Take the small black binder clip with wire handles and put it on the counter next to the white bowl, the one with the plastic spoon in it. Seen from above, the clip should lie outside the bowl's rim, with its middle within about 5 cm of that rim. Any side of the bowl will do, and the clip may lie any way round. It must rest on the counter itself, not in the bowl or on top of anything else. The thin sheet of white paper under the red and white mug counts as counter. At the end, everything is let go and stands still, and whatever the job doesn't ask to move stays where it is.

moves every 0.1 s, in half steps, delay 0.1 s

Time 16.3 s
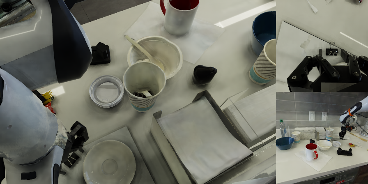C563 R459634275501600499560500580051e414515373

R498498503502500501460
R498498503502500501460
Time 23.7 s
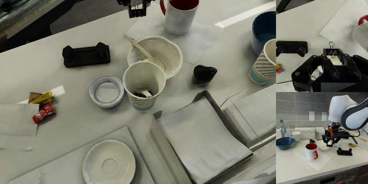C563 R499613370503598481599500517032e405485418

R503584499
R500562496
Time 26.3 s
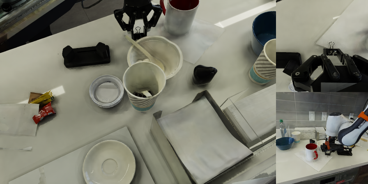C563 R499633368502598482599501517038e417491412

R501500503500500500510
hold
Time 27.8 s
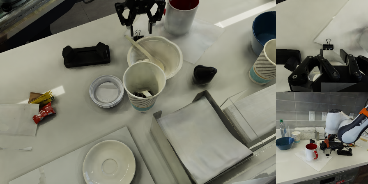C563 R501624369503598480599501517049e413488415

R483388520
R481430519
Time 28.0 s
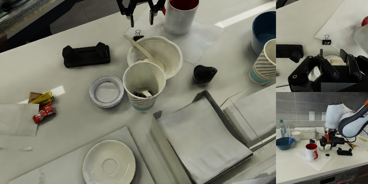C563 R501614369503598479599501516049e408486417

R482470517506498502500
R482494517506498502500
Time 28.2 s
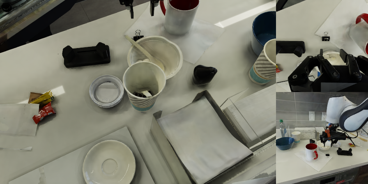C563 R501610369503598479599500515049e405485418

R482502517508496503500
R483500515506496502500
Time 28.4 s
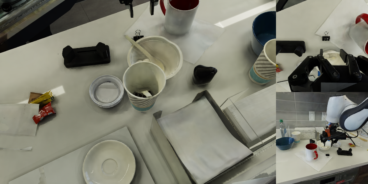C563 R501611370503598479599500516049e405484418

R487498513
R489494510
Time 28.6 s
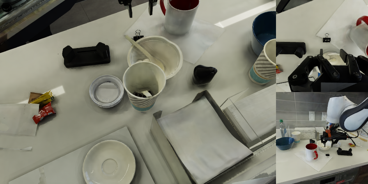C563 R500611370502598481599501516049e404484418

R491492506
R495492504
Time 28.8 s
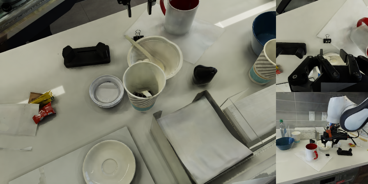C563 R499611371503598481599501517049e404484419

R497494501
R500498500
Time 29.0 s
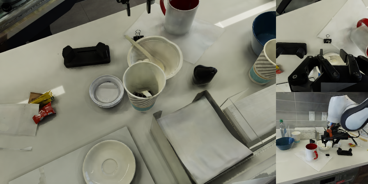C563 R499610371503598481599500517049e403484419

hold
hold
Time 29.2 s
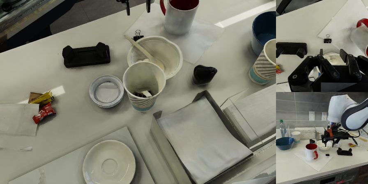C563 R499610371503598481599500517049e403484419

hold
hold
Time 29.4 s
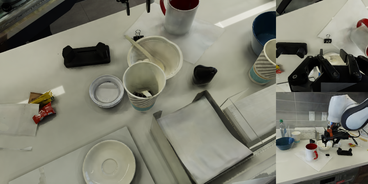C563 R499610371503598481599500517049e403484419

hold
hold
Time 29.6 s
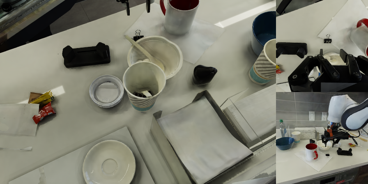C563 R499610371503598481599500517049e403484419

hold
hold
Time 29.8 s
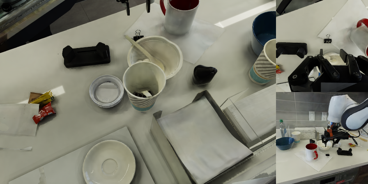C563 R499610371503598481599500517049e403484419

hold
hold
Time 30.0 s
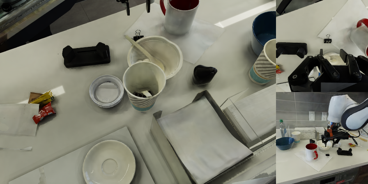C563 R499610371503598481599500517049e403484419

hold
hold
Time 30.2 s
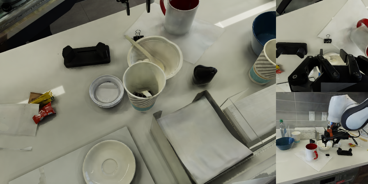C563 R499610371503598481599500517049e403484419

hold
hold
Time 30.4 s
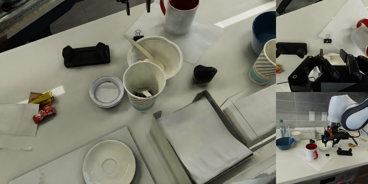C563 R499610371503598481599500517049e403484419

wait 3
R504500498
R504498498
done
